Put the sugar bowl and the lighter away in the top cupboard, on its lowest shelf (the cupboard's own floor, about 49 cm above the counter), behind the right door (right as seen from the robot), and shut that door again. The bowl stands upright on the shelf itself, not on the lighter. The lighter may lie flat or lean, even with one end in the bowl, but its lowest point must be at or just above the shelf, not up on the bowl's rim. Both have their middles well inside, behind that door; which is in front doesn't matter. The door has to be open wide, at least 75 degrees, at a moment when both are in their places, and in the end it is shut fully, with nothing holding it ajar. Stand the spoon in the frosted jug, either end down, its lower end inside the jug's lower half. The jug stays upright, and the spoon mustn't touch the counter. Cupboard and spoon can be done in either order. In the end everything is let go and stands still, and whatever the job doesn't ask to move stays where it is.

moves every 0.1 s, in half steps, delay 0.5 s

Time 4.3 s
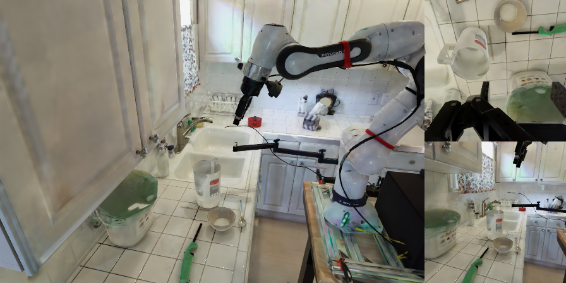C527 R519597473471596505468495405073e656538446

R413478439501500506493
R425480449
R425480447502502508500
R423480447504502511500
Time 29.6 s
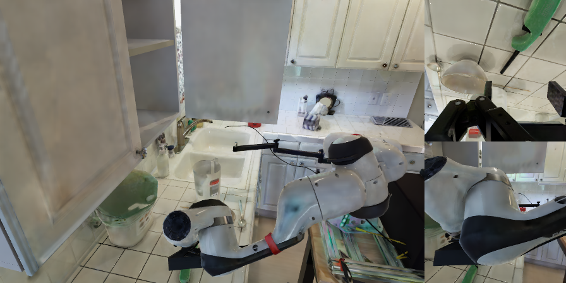C527 R479687419507576564400508500067e589601387

R495546478504512501500
R499540478504510501500
R501536477504510499500e469528529
R504534479504510499500e469522529
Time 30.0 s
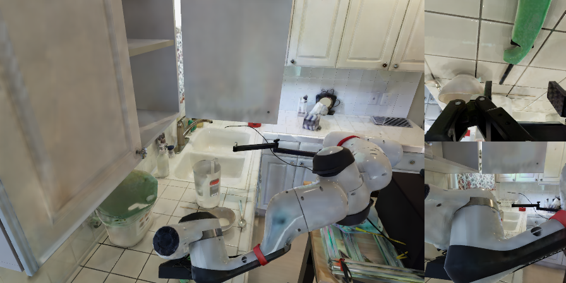C527 R474697420510575566401503512067e582611391

R504532481504508499500
R503526485504508499500
R505518485503506497500
R507514484505504497500
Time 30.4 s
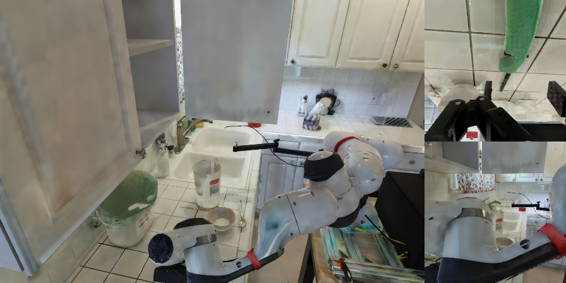C527 R473701420511574566401501516067e578615394

R507510484505502497500
R509510486505502497500
R511510485505500497500
R512510487505500495500
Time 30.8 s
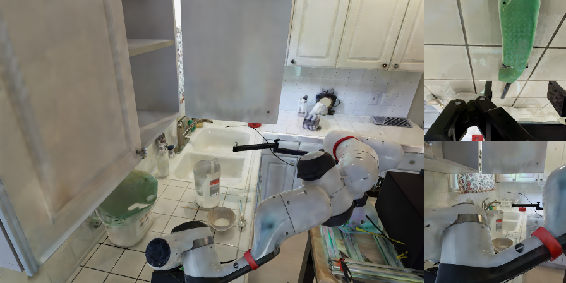C527 R472705419513575565402499520067e575617397

R508508488
R504506489
R499502494
R497500497
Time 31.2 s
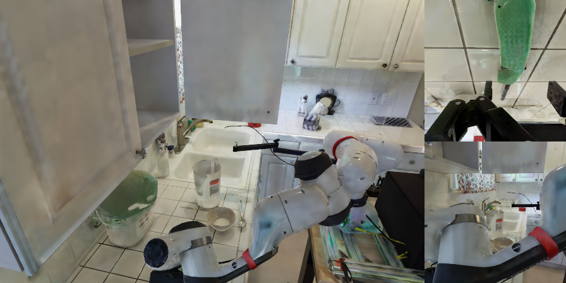C527 R472706419514574565402499522067e574618398

hold
hold
hold
hold
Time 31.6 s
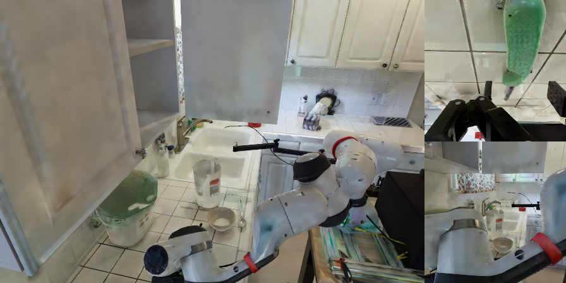C527 R473707417515573567402500521067e573619399

hold
hold
hold
hold
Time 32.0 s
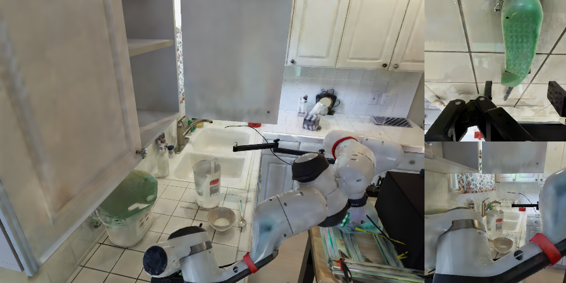C527 R472707417515573567402500521067e573620399

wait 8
R501516506500494500500
R498530509500488500500
R497542513500484500500
R493542516500482500500
R492534518500484500500
R491528516502486500500
R491524516500488500500
R491524514500490500500e498494502
R490524512500492500500e495494505
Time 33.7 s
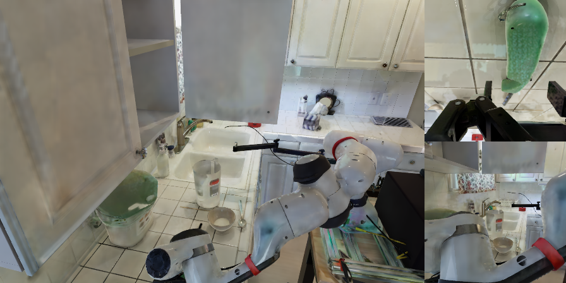C527 R473710417513573567402500519067e574620398

R492524512500494500500
R491516508
R489508504
R489504504
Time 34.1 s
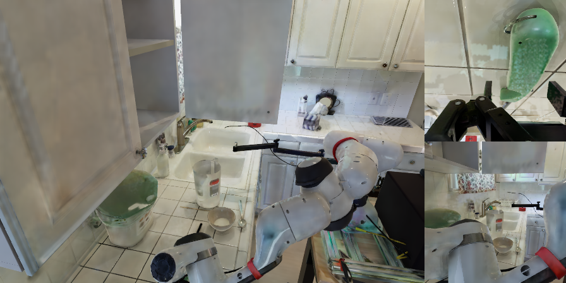C527 R473715418510573568401500514067e575621397

R488502503
R488502503
R488502503
R488502503
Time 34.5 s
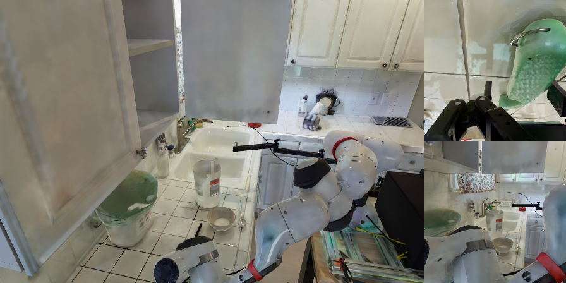C527 R473718420509572569401502512067e575622397

R490500502
R494500501
hold
hold
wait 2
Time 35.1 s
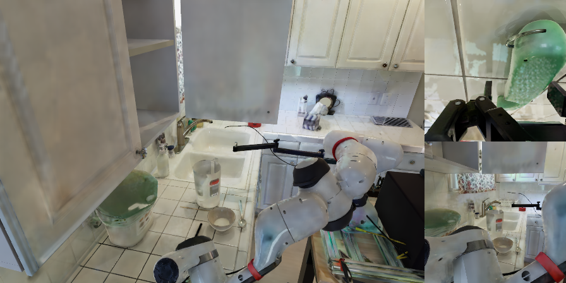C527 R472718420508572569401501511067e575622397

hold
hold
R500500502500498500460
R500500502500498500460
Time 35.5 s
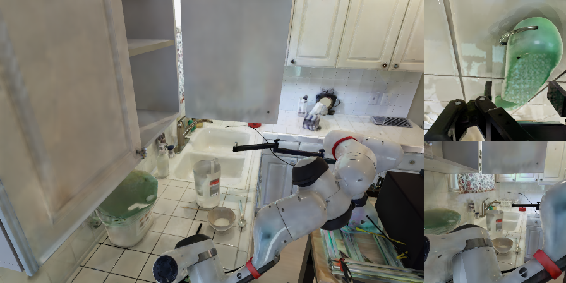C527 R472718420508573568401500512067e574621398

R500500502500498500460
R502498502500500500460
R504498501500500500460
R504498499500500500462
R502498500500500500462
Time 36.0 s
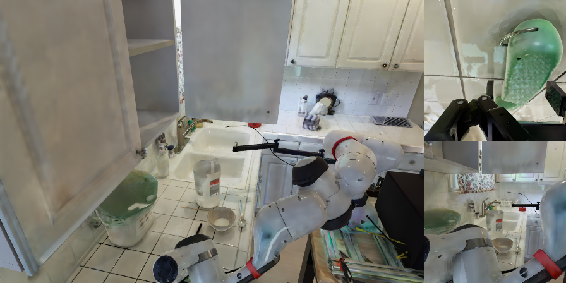C527 R472718420508573568401500512059e574621398

R502498500500500500462
hold
hold
hold
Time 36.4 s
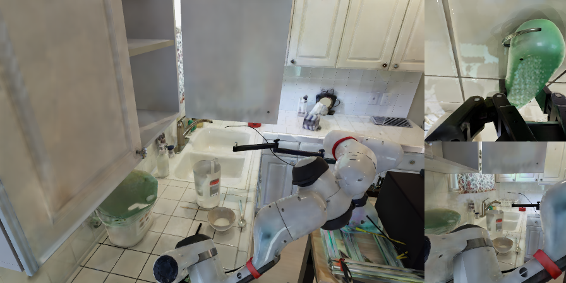C527 R472718420508573568401500511038e574621398

hold
hold
hold
hold
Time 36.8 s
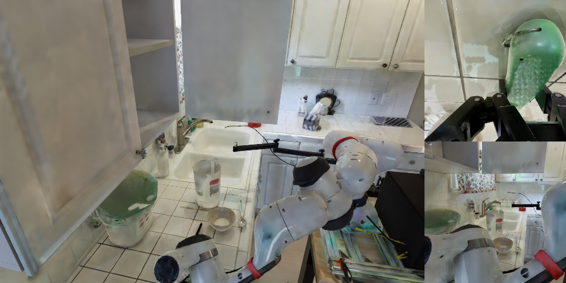C527 R472718420508573568401500511038e575621397

hold
R500468502500498500490
R501434504498496500490
R508392507494490501490
R514362509490484500490
R528346514486478501490
R541344520484472503490
R551348528482466504490
R560354532483460506490
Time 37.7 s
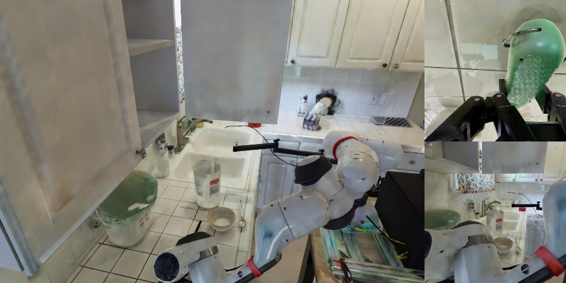C527 R471714421506573568401498510038e577618396

R565358535483456508490e631346490
R565360535483454508490e631350509
R562360532486454509490
R557360527486456509490
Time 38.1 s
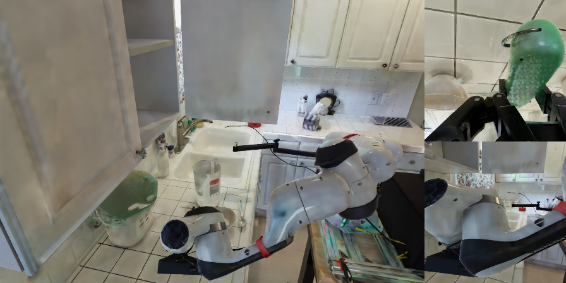C527 R469691422494576564400494499038e587601389

R552360522488458509490
R545358519490460508490
R539356512493466504490
R536352507496470501490
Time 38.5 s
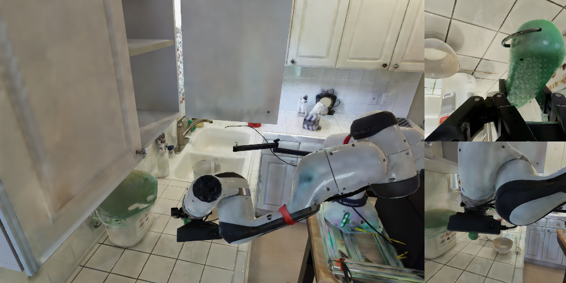C527 R474667427476579557403486478038e604581387

R529348502500474502490
R527344500503474503490e581458542
R529342500507474505490
R529336502510476506490
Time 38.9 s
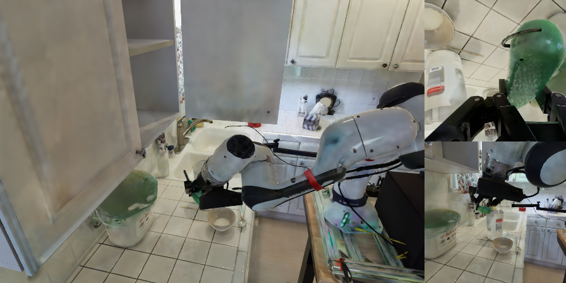C527 R481645432461579548410480461038e620565392

R531332503512476508490
R532326505514476509490
R533322509517476511490
R537318510519476512490
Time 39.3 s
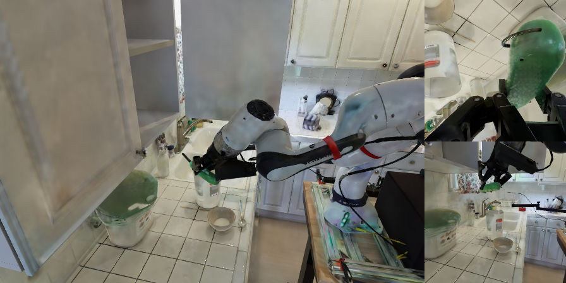C527 R486624434454578542416478450038e633555399

R529360504516484509490
R520402498514492507490
R511438494511496504490
R505452493509498504490
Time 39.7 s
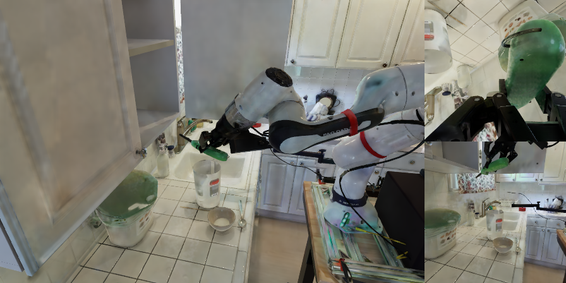C527 R490603436447576538424477439038e643552405

R505454493509500504490
R505454493507500505490
R503458493507500505490
R501466496
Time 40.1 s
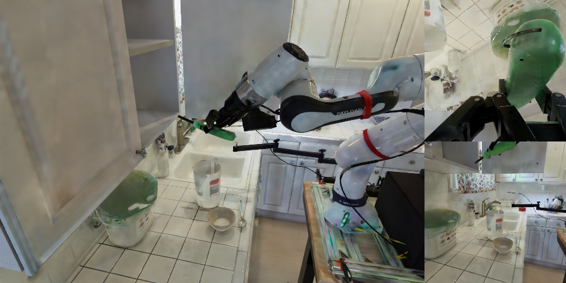C527 R493589437441573536430477432038e650551407

R500480500
R499492504
R497500507
R495504505
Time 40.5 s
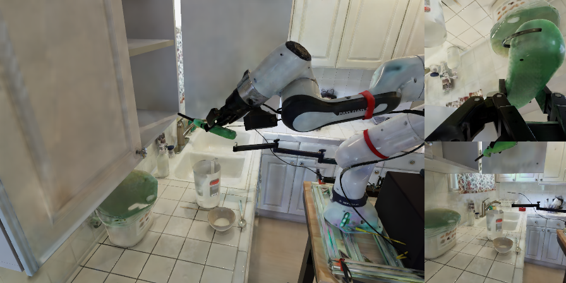C527 R494586436440571537431478431038e651552407

R497504503
R498504498
R497504497
R497504495
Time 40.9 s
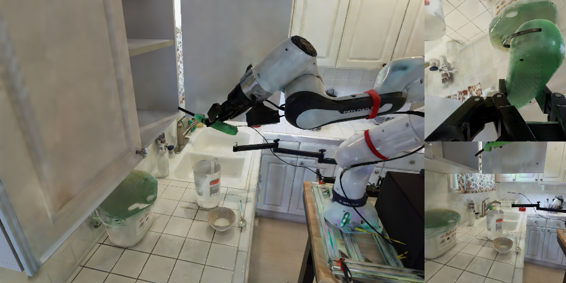C527 R494583436440570539431478431038e652553405

R497504495
R497504495
R497504497
R497502497
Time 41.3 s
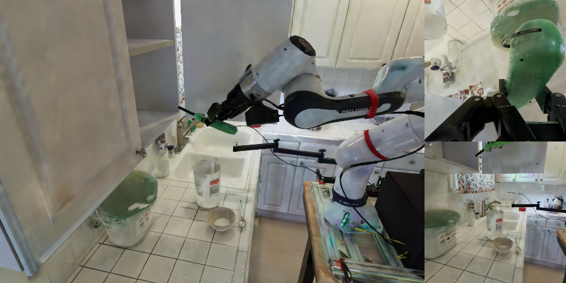C527 R494583437440570539430479431038e652553405

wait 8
R472502510
R443504520
R426504528
R410502536
R402502538
R407500532
R406500528
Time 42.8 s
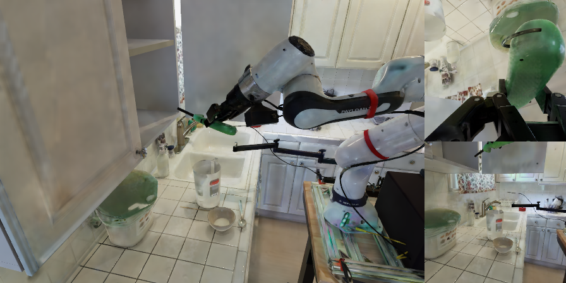C527 R493583436440570538431479431038e650552406

R404498527
R409498524
R407500526
R405500527
